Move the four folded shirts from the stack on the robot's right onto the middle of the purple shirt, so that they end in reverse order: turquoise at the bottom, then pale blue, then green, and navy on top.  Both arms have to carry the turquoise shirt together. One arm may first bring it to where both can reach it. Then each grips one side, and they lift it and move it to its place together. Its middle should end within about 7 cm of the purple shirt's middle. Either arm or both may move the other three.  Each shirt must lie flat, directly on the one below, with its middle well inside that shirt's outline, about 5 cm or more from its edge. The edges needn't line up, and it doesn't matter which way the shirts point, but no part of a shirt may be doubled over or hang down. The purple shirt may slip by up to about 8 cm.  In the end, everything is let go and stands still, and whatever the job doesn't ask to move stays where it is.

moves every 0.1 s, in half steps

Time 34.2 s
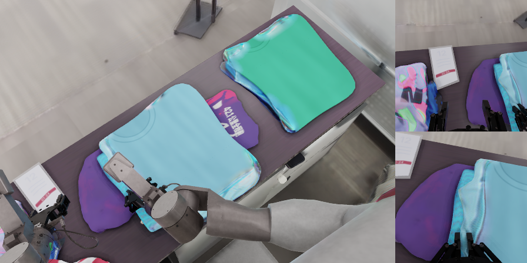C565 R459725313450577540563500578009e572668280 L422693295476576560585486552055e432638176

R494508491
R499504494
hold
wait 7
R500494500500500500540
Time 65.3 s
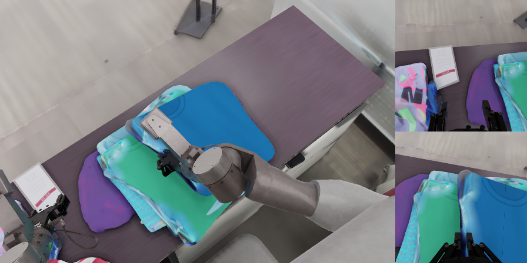C565 R478706328451576542565499576009e588667284 L422693295476576560585486552056e432638176

R448518448e462506492
R453526451
R453532451
R472522470
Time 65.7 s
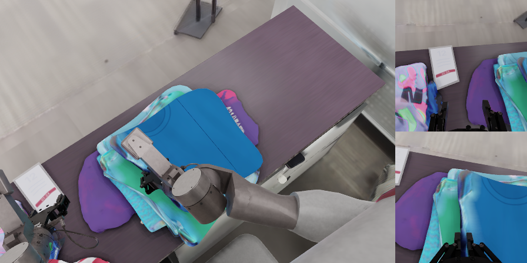C565 R470711319451577541564500576009e581668281 L422693295476576560585486552056e432638176

R477522476
R478526479
R478530472
R487516482
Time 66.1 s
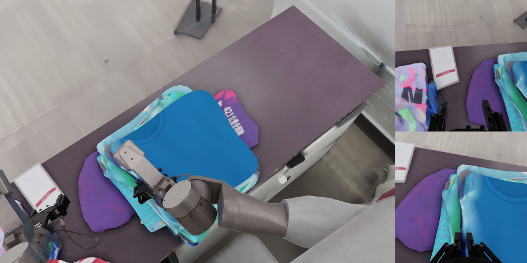C565 R466715316451577541565500576009e578668280 L422693295476576560585486552056e432638176

R489514488
R486514489
R488516485e491498511
R490512486e494498513
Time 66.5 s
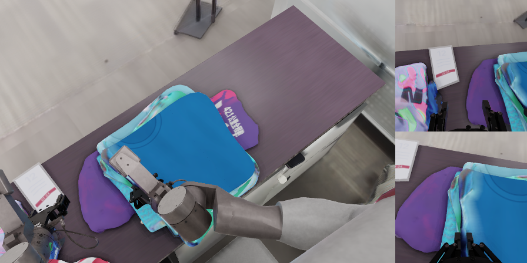C565 R463718313451577541565501576009e575668280 L422693295476576560585486552056e432638176

R493512493
R493512493
R492510490
R492510490
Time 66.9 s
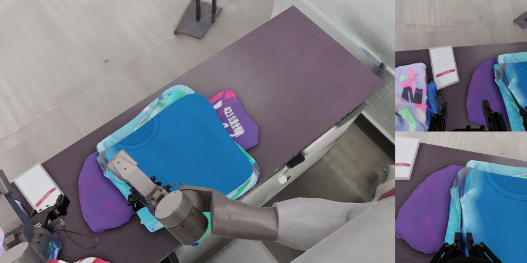C565 R462720312451577541565500576009e574668281 L422693295476576560585486552056e432638176

R495506492
R498502496
Re501498510
Re501498510
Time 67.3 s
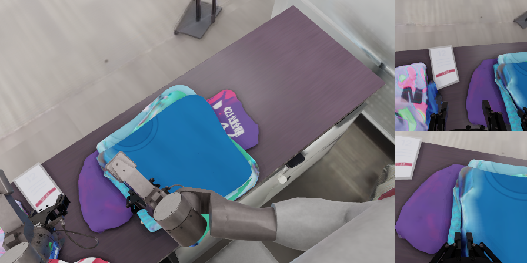C565 R461720311451577541564501576009e574668281 L422693295476576560585486552056e432638176

hold
hold
hold
hold
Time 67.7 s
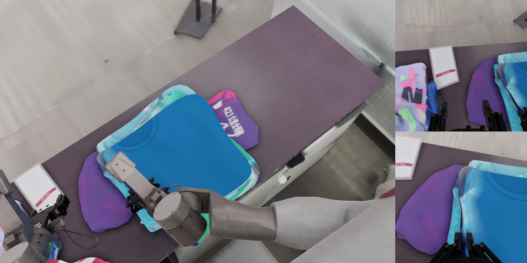C565 R461720312451576541564500577009e574668282 L422693295476576560585486552056e432638176

R502492501500498500540
R503480502502498501540
R520446520506500506540
R538422536508500510521
